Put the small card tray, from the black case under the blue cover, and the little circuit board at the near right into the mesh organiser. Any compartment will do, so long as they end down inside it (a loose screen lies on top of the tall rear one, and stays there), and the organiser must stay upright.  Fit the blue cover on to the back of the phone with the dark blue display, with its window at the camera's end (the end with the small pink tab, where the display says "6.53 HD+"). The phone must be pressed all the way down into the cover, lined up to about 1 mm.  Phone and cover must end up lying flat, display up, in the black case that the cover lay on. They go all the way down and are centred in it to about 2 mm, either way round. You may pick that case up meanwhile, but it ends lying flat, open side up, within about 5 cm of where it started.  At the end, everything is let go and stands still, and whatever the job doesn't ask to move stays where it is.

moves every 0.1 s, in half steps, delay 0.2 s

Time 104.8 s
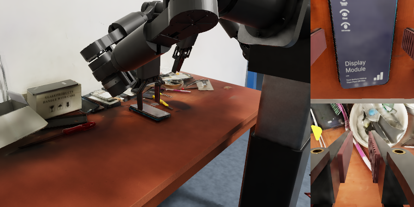C523 R522595565474594523566500575019e600567540 L493615503500600501570499572084e462546432

hold
L502500498500500500462
L502498498500500500462
L502498498498498500471
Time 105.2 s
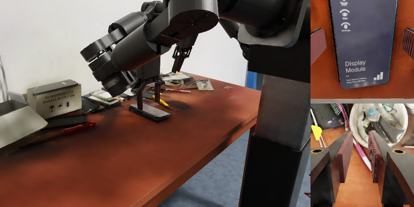C523 R522595565474594523566500575019e600567540 L493615503500600501570499572080e462545432

L504498500498498500491
L504498500500498500506
hold
L500508500
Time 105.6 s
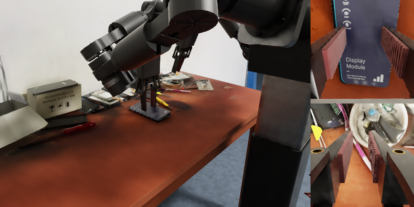C523 R522595565474594523566500575019e600567540 L493615503500600500568500573043e462545433

L500514500
L500512500
L500508500
L500508500
